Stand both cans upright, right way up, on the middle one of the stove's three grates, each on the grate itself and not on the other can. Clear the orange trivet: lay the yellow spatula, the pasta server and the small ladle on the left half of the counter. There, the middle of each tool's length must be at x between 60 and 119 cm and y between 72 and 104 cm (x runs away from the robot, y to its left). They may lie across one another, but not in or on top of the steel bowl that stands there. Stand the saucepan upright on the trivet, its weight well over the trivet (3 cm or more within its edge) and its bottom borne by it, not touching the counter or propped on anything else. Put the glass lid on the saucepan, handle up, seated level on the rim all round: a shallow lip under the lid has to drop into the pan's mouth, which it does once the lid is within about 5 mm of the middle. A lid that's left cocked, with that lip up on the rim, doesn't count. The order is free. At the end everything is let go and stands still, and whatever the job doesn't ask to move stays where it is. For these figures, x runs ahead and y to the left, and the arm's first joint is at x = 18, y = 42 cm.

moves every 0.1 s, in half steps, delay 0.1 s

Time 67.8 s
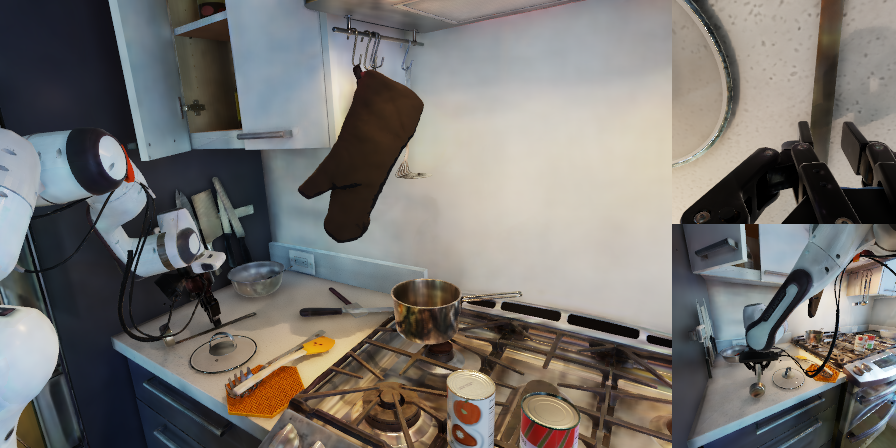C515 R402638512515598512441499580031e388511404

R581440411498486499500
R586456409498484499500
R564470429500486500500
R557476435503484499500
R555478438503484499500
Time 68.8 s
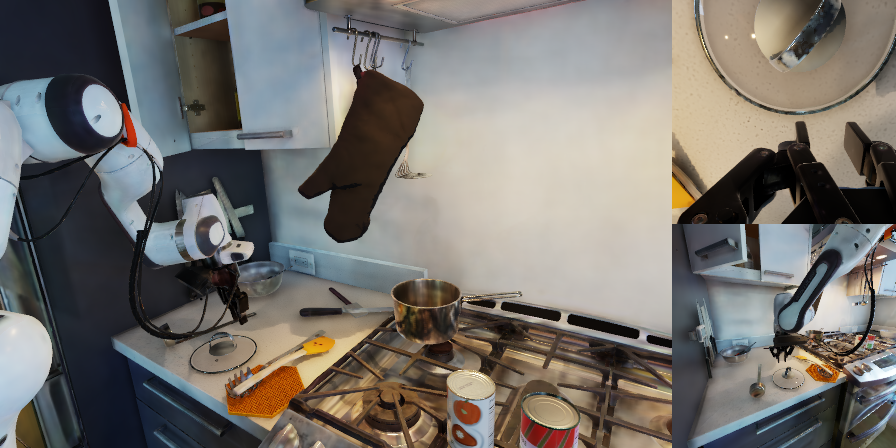C515 R427628490513599510433502574033e398495391

R550482449504486500500
R552486445504486500500
R555488445506484501500
R562492439506482501500
R550490449506486501500
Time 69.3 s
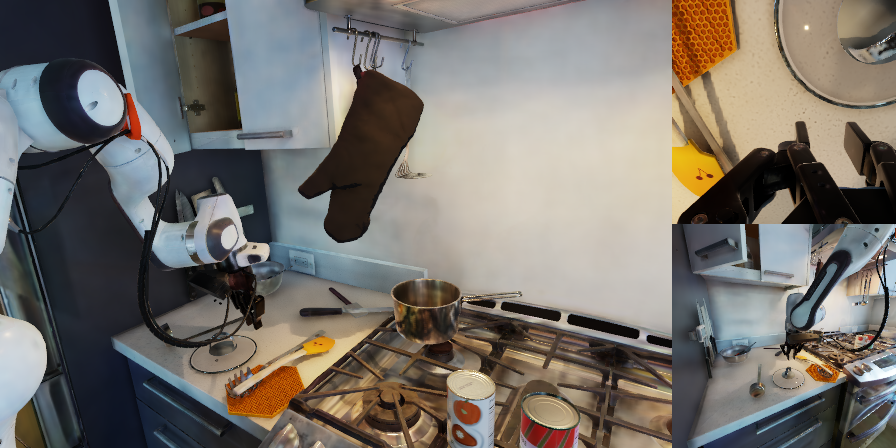C515 R440627480512599510428502569033e403491386

R553492448504486500500
R555494449504484500500
R560498443506484501500
R549496455507486499500
R550496454507486499500
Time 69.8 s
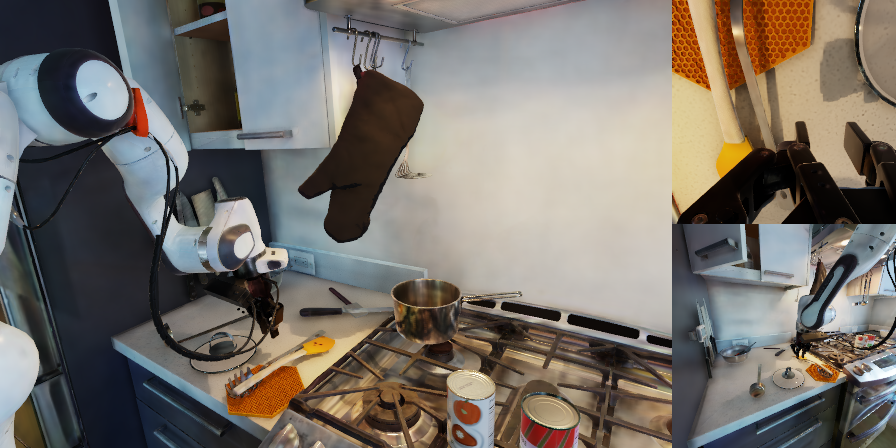C515 R452629470511599510424502565033e408490382

R545496460505486498500
R541496462505486498500
R538494465505488498500
R532492471507490499500
R525492477507490499500
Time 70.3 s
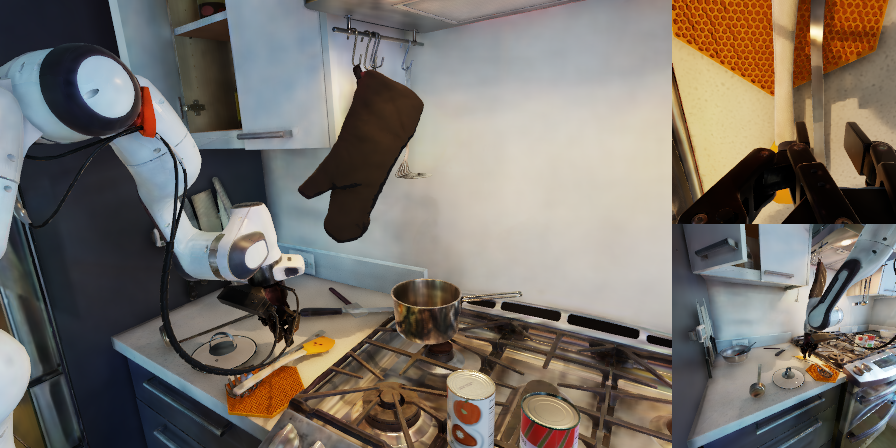C515 R460630463510599511421501562033e413489380

R521490481507490499500
R517490484505492498500
R516488486505492498500
R515488487505492498500
R515488487505492498500
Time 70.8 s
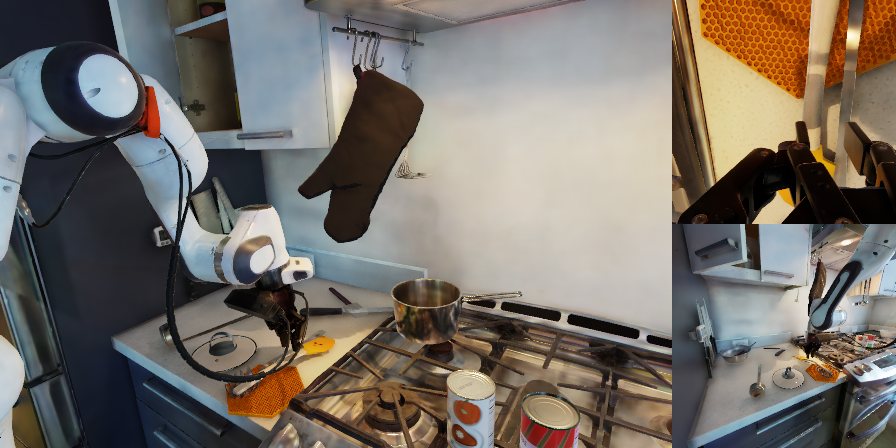C515 R463631460509599511420501560033e415489379

R514490489506492496500
R509488491506494496500
R505488494506494496500
R502488496505494498500
R504486497505494498500
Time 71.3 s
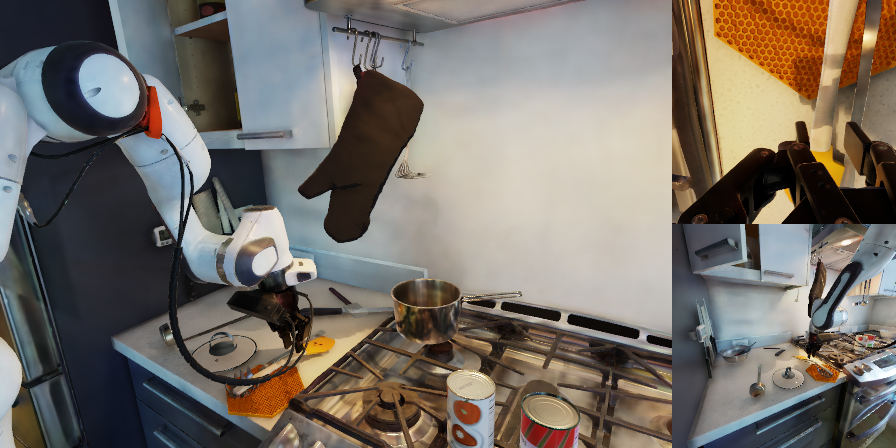C515 R464631459509599511419501559033e416489378

R504486497505496498500
R504486497506496496500
R502488496504496497500
R499492497
R499496497
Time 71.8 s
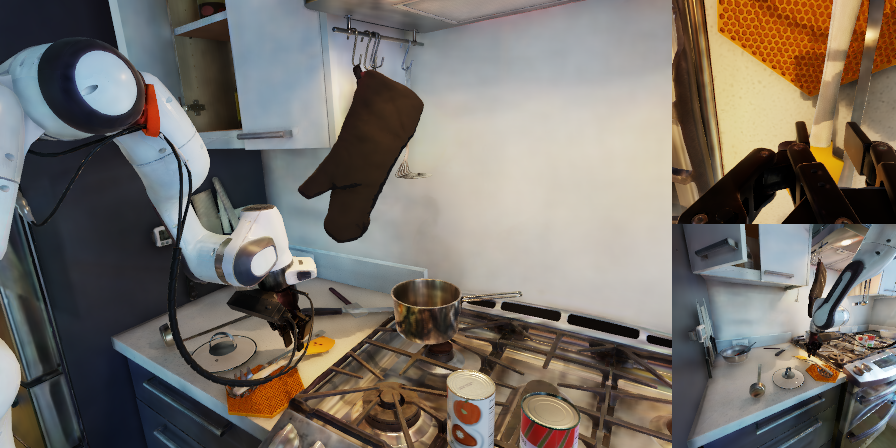C515 R465630458510599513418500558033e415488377

hold
hold
hold
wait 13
R504516506
R504528509
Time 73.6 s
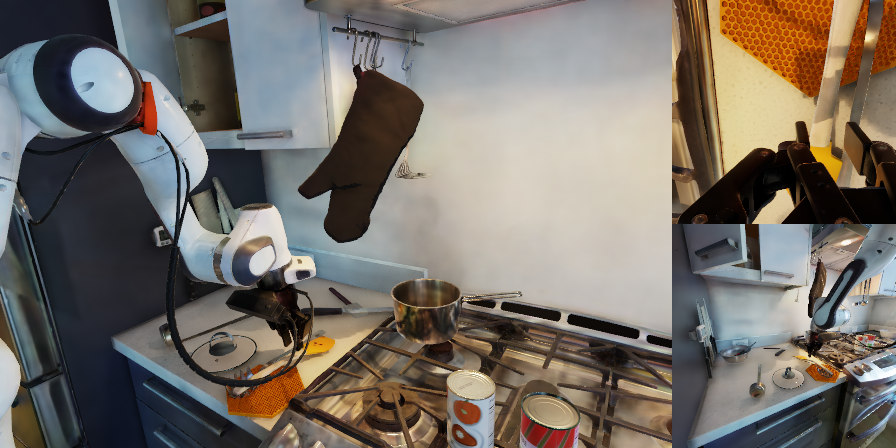C515 R465630458510599514418500557033e415488377

R505536512
R507538513503498499500
R507528513
R507524513
R507520513
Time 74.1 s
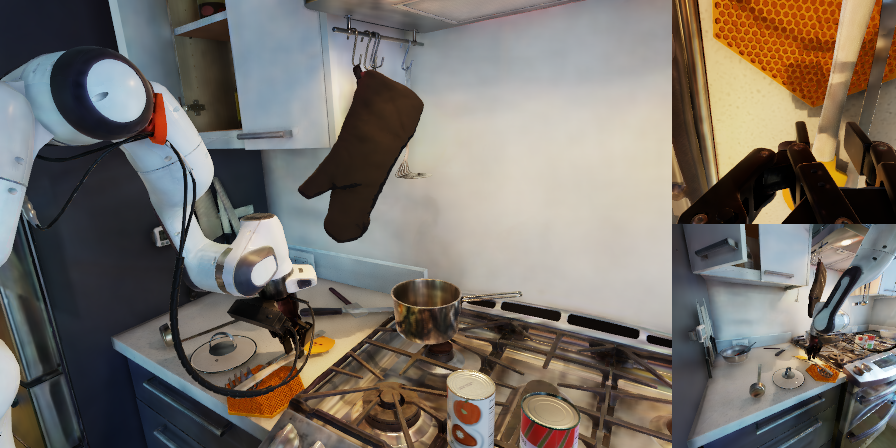C515 R465636458510599514418500557033e417491380

R507518513
R505518512
R505520512
R505520512
R505516512
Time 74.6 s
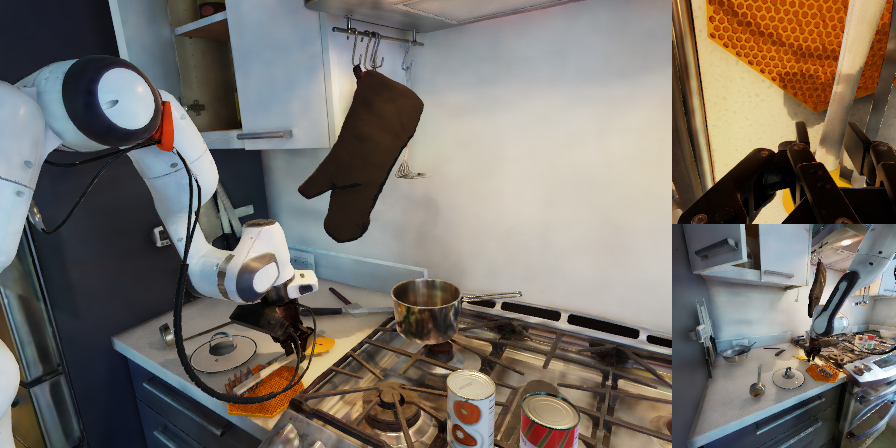C515 R465639459510599514418500557033e418493382

R505510512
R504506509
R504502509
R503500508
R503500508
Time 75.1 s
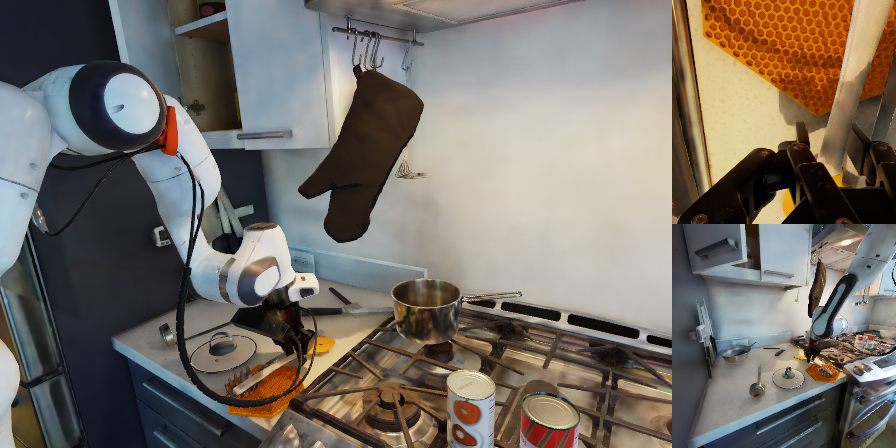C515 R466640459510598514418500557033e419494383

R504500506
R503502504
hold
hold
hold
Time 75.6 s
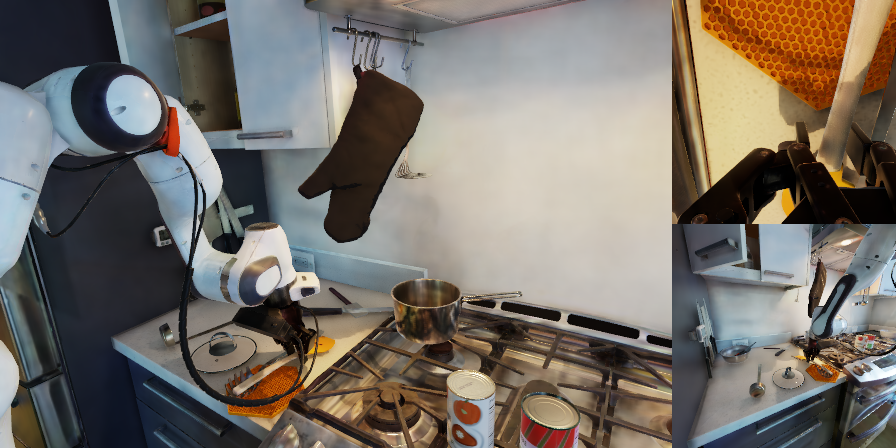C515 R466640460510598515417500556033e419494383

hold
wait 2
R498498499500500500467
R498498499500500500467
R498498499500500500470
R498498499500500500480
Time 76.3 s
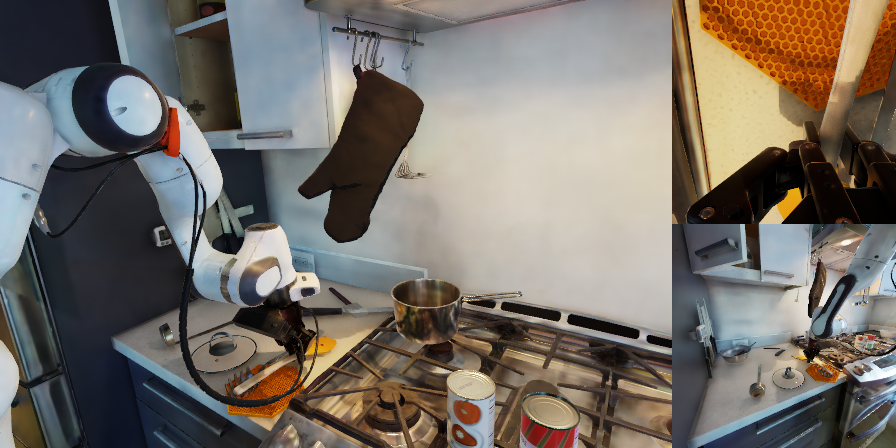C515 R466640460510598515417500556019e419494383

R498498499498500499482
R498498499498500499482
R498498499498500499482
hold
hold
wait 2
